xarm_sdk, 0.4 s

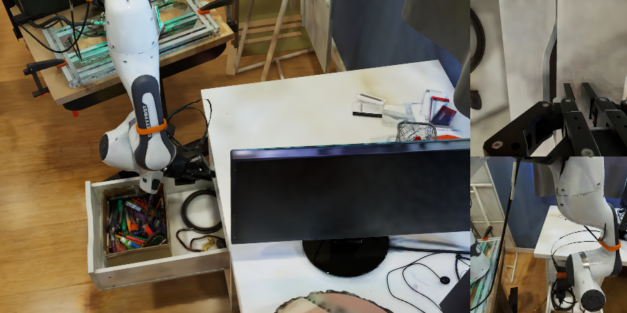R 488 -5 -113, 22 74 -64, 20 61 77, 15. Camera 1294 -366 1205, -51 28 -81, 48 88 0
arm.set_servo_cartesian([487.7, -5.3, -113.3, 129.8, -0.6, 162.9])
arm.set_gripper_position(149)

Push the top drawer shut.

arm.set_servo_cartesian([497.4, 6.4, -108.9, 128.0, -0.2, 161.9])
arm.set_gripper_position(155)
